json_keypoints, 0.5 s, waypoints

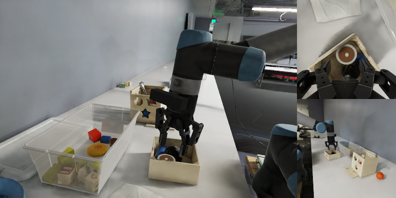R 342 135 86, 7 4 -100, 89 -46 4, 58. Camera 302 620 361, 23 -93 -29, -96 -26 7
{"arm": {"points": [333.6, 129.9, 205.9, 307.7, 152.9, 84.6, 376.7, 117.2, 88.0]}}

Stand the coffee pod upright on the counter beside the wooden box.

{"arm": {"points": [324.4, 128.5, 150.2, 312.6, 140.9, 25.2, 385.8, 118.9, 40.4]}}
